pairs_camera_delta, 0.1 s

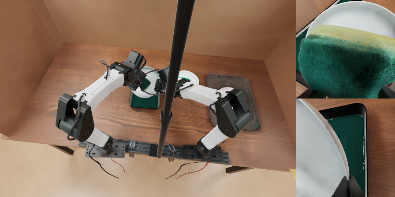R 68 -71 902, -23 -13 96, 94 21 26, 2. L -51 -94 839, 19 3 98, 59 -80 -9, 49. Camera 870, 2 -52 -86

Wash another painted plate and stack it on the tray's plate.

R: position x=+1 y=+2 z=+1 rotation rx=-0.2 ry=+0.9 rz=+0.1 grip=-2 | L: position x=-1 y=+0 z=+1 rotation rx=+0.0 ry=-0.3 rz=-0.1 grip=-4
